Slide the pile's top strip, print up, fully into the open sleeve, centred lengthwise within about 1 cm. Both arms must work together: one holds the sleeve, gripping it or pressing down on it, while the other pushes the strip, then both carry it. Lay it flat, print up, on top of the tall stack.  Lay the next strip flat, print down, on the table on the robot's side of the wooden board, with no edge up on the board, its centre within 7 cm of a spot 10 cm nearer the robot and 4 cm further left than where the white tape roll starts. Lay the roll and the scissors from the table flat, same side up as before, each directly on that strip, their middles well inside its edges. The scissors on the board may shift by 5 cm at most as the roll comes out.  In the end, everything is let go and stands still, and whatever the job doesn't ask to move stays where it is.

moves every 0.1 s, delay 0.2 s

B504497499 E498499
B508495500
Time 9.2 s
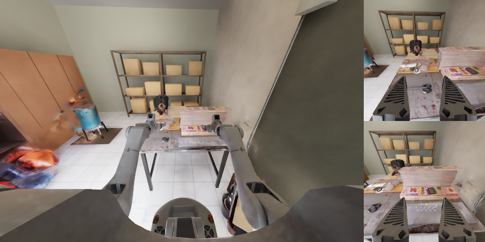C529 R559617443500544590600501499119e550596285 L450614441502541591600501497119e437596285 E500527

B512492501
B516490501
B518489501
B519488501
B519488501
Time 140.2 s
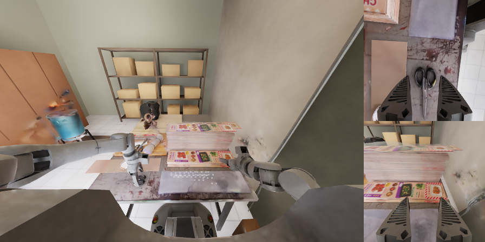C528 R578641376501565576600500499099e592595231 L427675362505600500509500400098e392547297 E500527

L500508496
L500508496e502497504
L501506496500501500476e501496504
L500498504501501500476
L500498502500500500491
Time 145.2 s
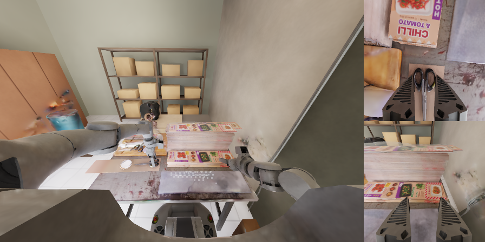C528 R578641376501565576600500499099e592595231 L445676396504600500511500401070e434544325 E500527

L501500502
hold
hold
hold
hold
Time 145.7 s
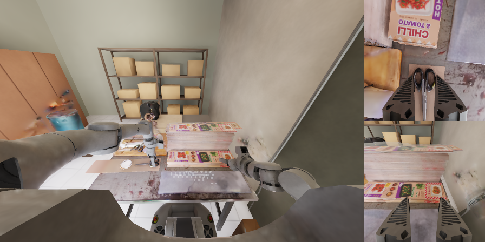C528 R578641376501565576600500499099e592595231 L445676397504600500511500401070e435545325 E500527

L500500500500500500514
hold
hold
L500500500500500500492
L500500500500500500490
L500500500500500500494
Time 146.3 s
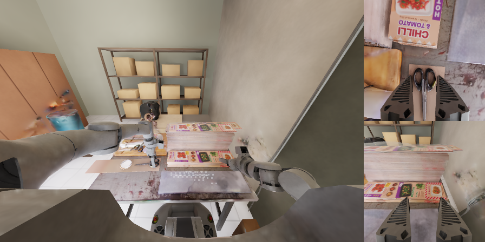C528 R578641376501565576600500499099e592595231 L445676397505600500511500401080e435545325 E500527

hold
hold
hold
L500500500500500500518
L500500500500500500518
L500500500500500500511
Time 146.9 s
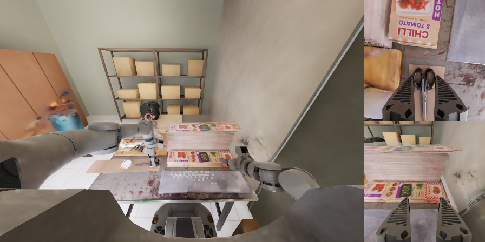C528 R578641376501565576600500499099e592595231 L445676397505600500511500401075e435545325 E500527

hold
hold
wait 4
L499498500
L499496500
L499487501
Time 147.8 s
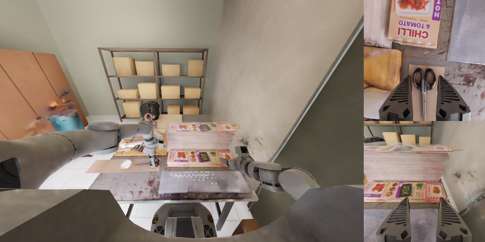C528 R578641376501565576600500499099e592595231 L446676397505600500511500401089e434544325 E500527

L500479502
L498471498
L496466495
L489463483
L485461472
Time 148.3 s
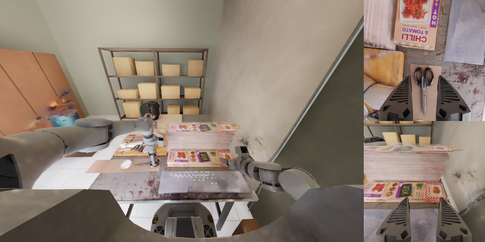C528 R578641376501565576600500499099e592595231 L446668396505600501510500401089e426539324 E500527

L481462467e454467480
L482463468e462466480
L486467482
L490476487
L495489491
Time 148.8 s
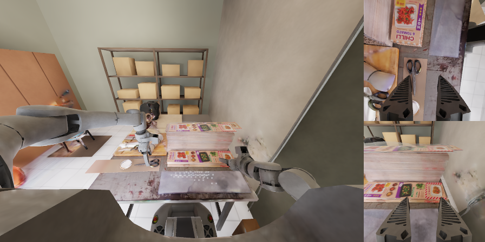C528 R578641376501565576600500499099e592595231 L440651382505600500510500401089e406527316 E500527

L498496496
L500500497
L500500497
L500500497
L500500497
hold
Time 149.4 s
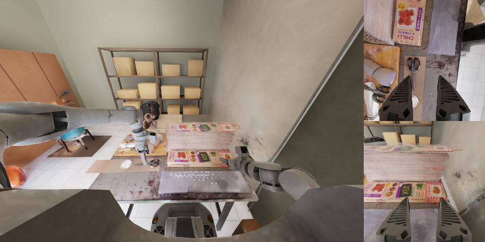C528 R578641376501565576600500499099e592595231 L438646380504600501511501401089e401524312 E500527

hold
hold
hold
hold
hold
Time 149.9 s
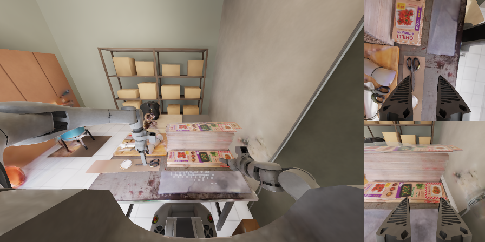C528 R578641376501565576600500499099e592595231 L438646379505600501511500401089e401524312 E500527

hold
hold
hold
hold
hold
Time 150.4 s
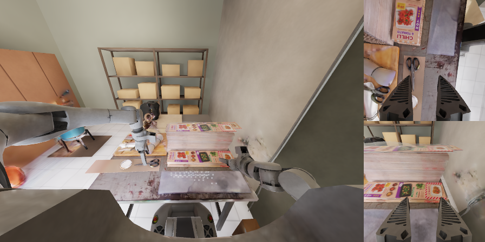C528 R578641376501565576600500499099e592595231 L438646379505600500511500401089e401524312 E500527

hold
hold
hold
hold
hold
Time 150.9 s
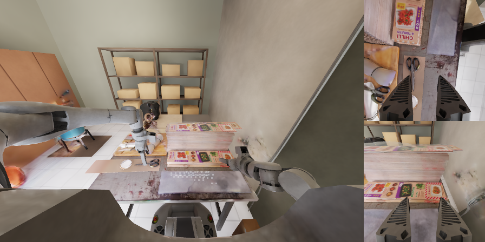C528 R578641376501565576600500499099e592595231 L438646379505600500511500401089e401524312 E500527

done
